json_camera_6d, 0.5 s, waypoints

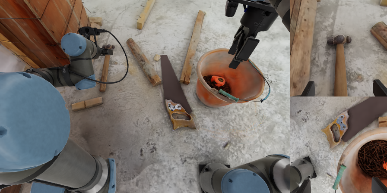R 287 -120 496, -11 67 74, 34 -67 66, 88. L -237 -233 798, 2 -21 98, 100 1 -2, 87. Camera 765, -1 -40 -92
{"right": {"position": [0.287, -0.120, 0.496], "rotation": [-0.933, -0.324, 0.156, 0.343, -0.670, 0.658], "gripper": 0.088}, "left": {"position": [-0.237, -0.233, 0.798], "rotation": [0.005, -0.978, -0.207, 1.000, 0.009, -0.020], "gripper": 0.087}}

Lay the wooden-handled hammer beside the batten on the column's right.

{"right": {"position": [0.287, -0.120, 0.496], "rotation": [-0.933, -0.324, 0.156, 0.343, -0.670, 0.658], "gripper": 0.087}, "left": {"position": [-0.238, -0.232, 0.794], "rotation": [0.002, -0.978, -0.207, 1.000, 0.006, -0.019], "gripper": 0.087}}
